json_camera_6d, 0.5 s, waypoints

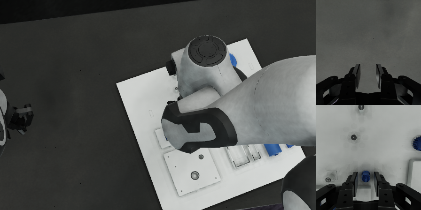R 87 7 1028, 0 32 95, 94 -33 12, 26. L -309 54 854, 0 32 95, 94 -33 11, 26. Camera 1007, 0 -32 -95
{"right": {"position": [0.087, 0.007, 1.028], "rotation": [-0.352, -0.887, 0.299, 0.936, -0.333, 0.117], "gripper": 0.026}, "left": {"position": [-0.309, 0.054, 0.854], "rotation": [-0.351, -0.886, 0.302, 0.936, -0.333, 0.112], "gripper": 0.026}}

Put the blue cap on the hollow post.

{"right": {"position": [0.086, 0.005, 1.028], "rotation": [-0.353, -0.887, 0.297, 0.936, -0.333, 0.116], "gripper": 0.023}, "left": {"position": [-0.309, 0.055, 0.854], "rotation": [-0.350, -0.887, 0.302, 0.937, -0.332, 0.112], "gripper": 0.026}}
